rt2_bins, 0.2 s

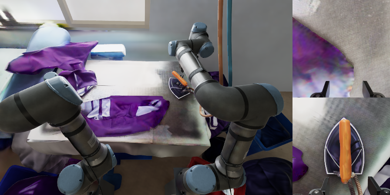R 676 -323 227, 0 0 -100, 51 -86 0, 62. L 490 488 31, 0 0 -100, 24 97 0, 55. Camera -82 -28 992, 56 -2 -83, -1 -100 2

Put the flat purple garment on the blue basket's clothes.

0 128 128 127 128 128 128 74 128 128 127 128 128 130 211
